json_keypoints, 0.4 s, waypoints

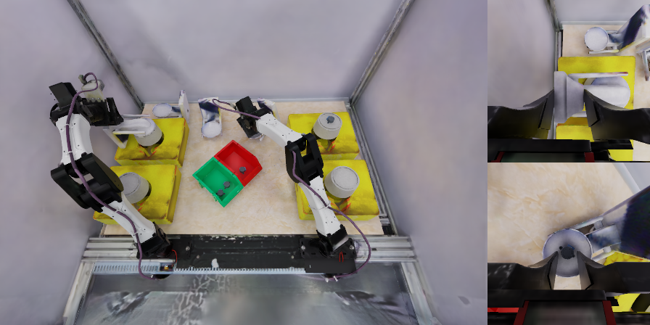R 524 -49 52, 61 3 -79, 45 -83 32, 40. L 463 524 221, 77 3 -64, 2 -100 -2, 55. Camera -111 -23 857, 49 3 -87, 0 -100 -3
{"right": {"points": [450.8, -53.0, 147.3, 510.6, -24.6, 42.8, 537.6, -74.3, 61.8]}, "left": {"points": [371.3, 519.8, 297.7, 464.0, 485.9, 219.8, 462.4, 561.2, 221.5]}}

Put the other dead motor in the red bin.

{"right": {"points": [451.0, -53.0, 147.4, 510.5, -24.4, 42.8, 537.8, -74.4, 61.8]}, "left": {"points": [371.9, 520.0, 299.1, 463.8, 506.1, 221.2, 463.1, 540.4, 221.9]}}
